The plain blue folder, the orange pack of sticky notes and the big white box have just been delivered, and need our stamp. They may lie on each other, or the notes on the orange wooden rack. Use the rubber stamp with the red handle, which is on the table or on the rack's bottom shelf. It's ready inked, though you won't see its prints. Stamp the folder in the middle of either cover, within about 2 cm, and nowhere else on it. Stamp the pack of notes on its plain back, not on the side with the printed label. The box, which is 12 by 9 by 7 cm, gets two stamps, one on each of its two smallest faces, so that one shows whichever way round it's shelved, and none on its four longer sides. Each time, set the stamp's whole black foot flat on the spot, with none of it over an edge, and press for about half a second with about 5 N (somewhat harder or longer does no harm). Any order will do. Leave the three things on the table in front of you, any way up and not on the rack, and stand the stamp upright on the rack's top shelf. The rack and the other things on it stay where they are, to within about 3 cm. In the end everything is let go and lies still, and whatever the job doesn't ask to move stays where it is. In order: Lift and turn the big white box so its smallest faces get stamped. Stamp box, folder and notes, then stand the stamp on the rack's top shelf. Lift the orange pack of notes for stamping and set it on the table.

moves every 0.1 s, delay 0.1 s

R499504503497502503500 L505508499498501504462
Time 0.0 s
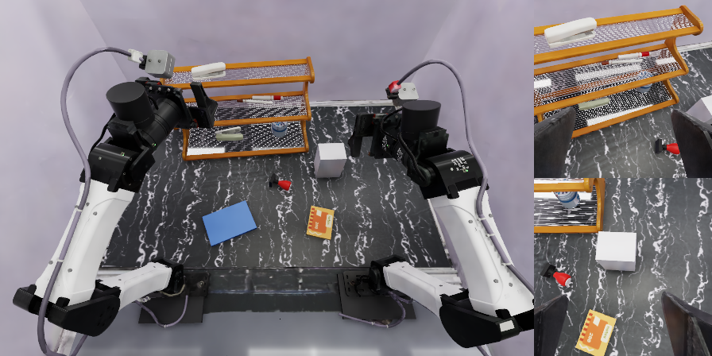C560 R561631358486548587599506512091 L456607369530513594595487471092

R499509505494504506500 L511516499496503507462
R498515509489508510500 L519528498492505513472
R498518512486511514500 L523539499490507518500
R498511509489510513500 L516533501492504516500
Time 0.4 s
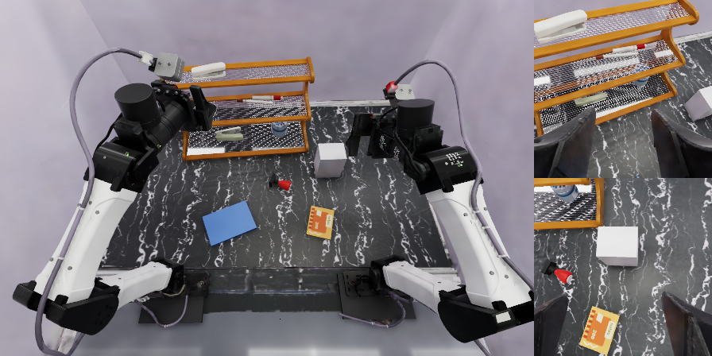C560 R561637360488556582599512507091 L462613368535521592594492466054

R498507510490512514500 L514533500492505518500
R497505509490513516500 L514533499493505519500
R498501508493511513500 L512526499495505516500
R498506510491513514500 L515529499494506518500
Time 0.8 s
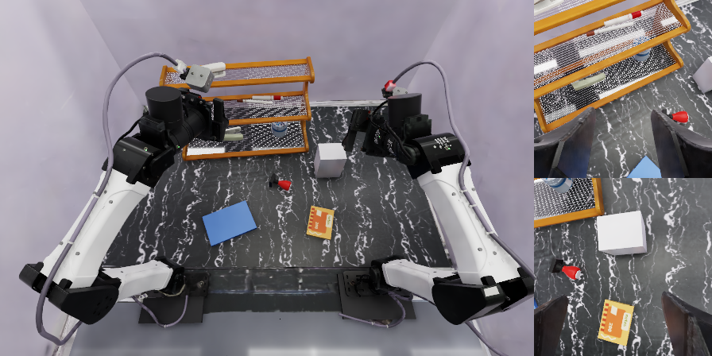C560 R560642363490564576597523494091 L468623368537535586591503460054

R497508510489514514500 L515530499494507519500
R496510513487517516500 L519535498493509522500
R497513515486519516500 L522537498493511523500
R497515513485521516500 L521534498494511523500
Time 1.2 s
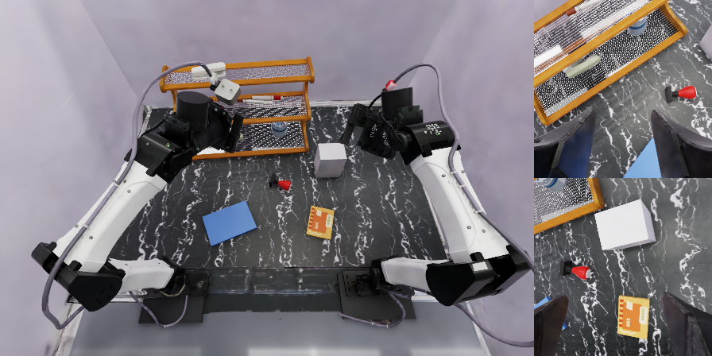C560 R559648366491573568593531478091 L475636367537549579585515450054

R497514513485522516500 L520530498495512523500
R497512513486523516500 L520527498496513522500
R497513513486523515500 L520526499496514522500
R498514512486524514500 L520527499497514522500
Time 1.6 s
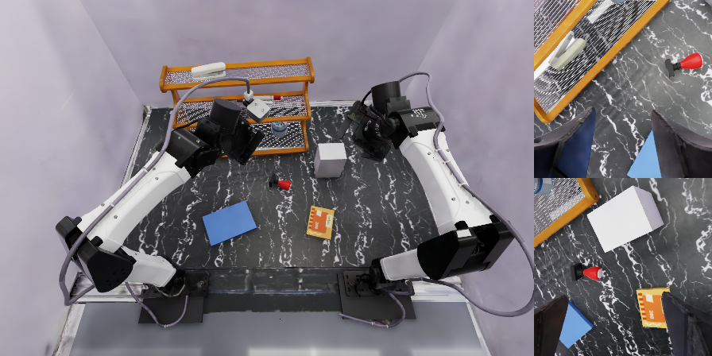C560 R558654370493582557582537456091 L482648366535564569573527437054

R498514512485524513500 L521527499497515522500
R498514513485525512500 L521527499497515522500
R498515513485525511500 L520526500497516521500
R498515512485526510500 L520525500497516521500
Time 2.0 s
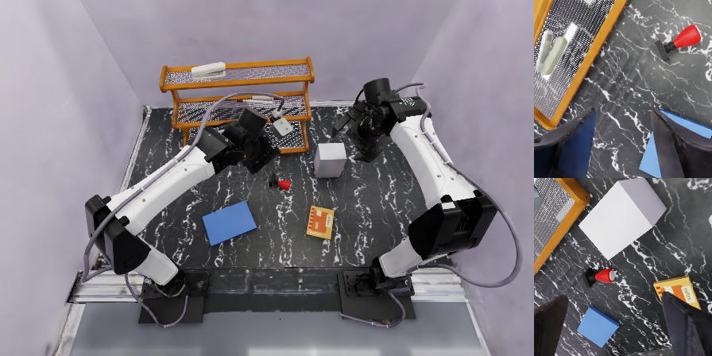C560 R556661374495589545567536435091 L490660365531575559556536425054

R499515511485526510500 L520526500497516521500
R499515511485527509500 L520526500497517521500
R500516510485527508500 L520527499497517521500
R500516510484528507500 L519527499497518521500
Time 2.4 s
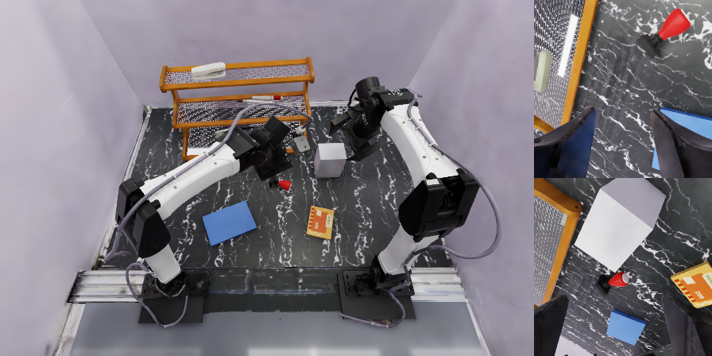C560 R555667378497595532548530418091 L497671364524584549535540415054

R500516509484528506500 L519526499497518521500
R500516509484528505500 L519526499497519520500
R500517508484528505500 L519526499496519520500
R501516506484527504500 L518526498496519521500
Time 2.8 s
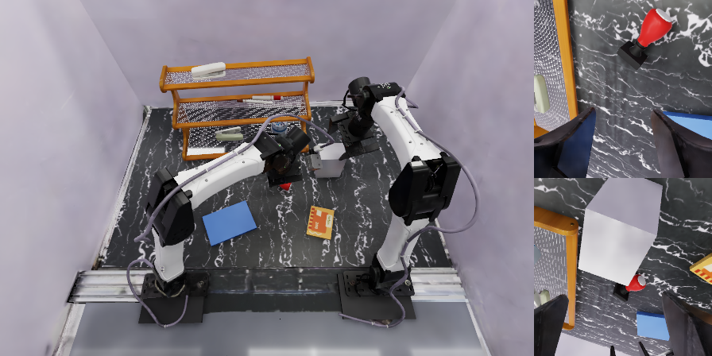C560 R553673383498598519526519405091 L504681363516590541512539409054

R501515505485526503500 L518525498496519520500
R503509501488520502500 L510517498497515516500
R503503497492514501500 L507514498497514515500
R504498494494508500500 L505510499498512513500
